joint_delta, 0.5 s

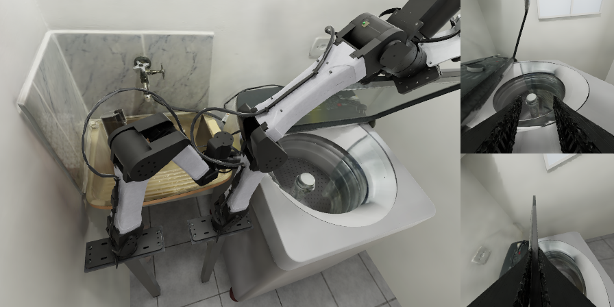R joints -86 96 142 -63 -2 24, 40 -555 709, 11 -95 -31, -92 2 -40, 10. L joints -66 107 43 63 32 8, 111 -324 360, -14 -99 -2, -98 14 -12, 49. Camera -255 15 904, 58 -30 -76, -29 -94 15

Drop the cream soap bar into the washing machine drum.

R499504489510513506490 L600385394438592491505
